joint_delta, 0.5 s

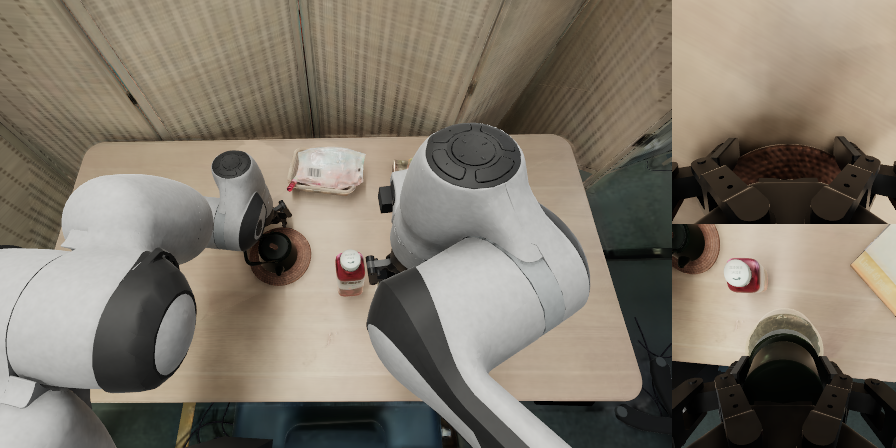R joints 46 -34 -21 -144 -12 111 -21, 352 -109 332, 0 0 -100, 16 -99 0, 61. L joints -8 31 2 -125 -2 157 -83, 560 198 6, 3 0 -100, 55 -83 2, 85. Camera 177 -23 901, 42 5 -91, 5 -100 -3

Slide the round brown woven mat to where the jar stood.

R500500500500500500500460 L489457489424514516515500
